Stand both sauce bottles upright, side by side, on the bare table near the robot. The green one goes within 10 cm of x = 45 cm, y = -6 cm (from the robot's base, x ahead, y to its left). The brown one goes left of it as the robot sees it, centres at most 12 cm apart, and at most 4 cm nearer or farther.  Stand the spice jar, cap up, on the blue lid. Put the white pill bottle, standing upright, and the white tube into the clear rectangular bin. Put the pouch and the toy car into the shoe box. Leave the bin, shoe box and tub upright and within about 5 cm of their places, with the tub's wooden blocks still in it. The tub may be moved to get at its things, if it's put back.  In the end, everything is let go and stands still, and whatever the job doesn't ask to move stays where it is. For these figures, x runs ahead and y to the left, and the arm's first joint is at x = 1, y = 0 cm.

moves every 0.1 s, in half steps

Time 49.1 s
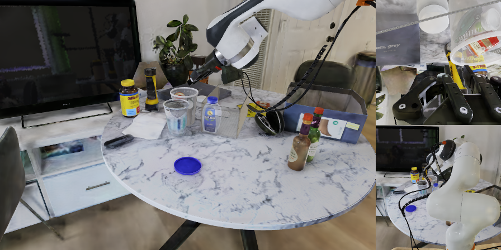C528 R501577488437568537442491419028e602486384

R489496498507498500500
R496500500
hold
hold
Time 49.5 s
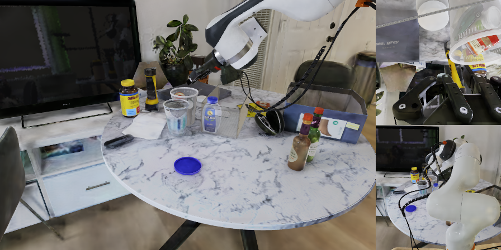C528 R500576488436567538443493418028e602487384

hold
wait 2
R496506502
R496514507
R497526510
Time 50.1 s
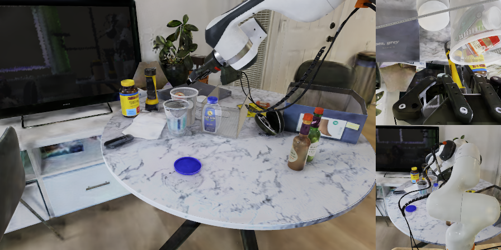C528 R500577489436567539443493418028e602488384

R497536510
R498542508
R498544508
R497540505
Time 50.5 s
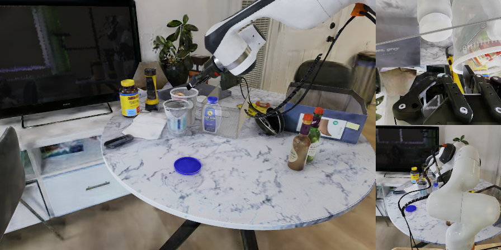C528 R500583489437567538443493418028e601492385

R496534507
R494520506
R494508506
R493500503
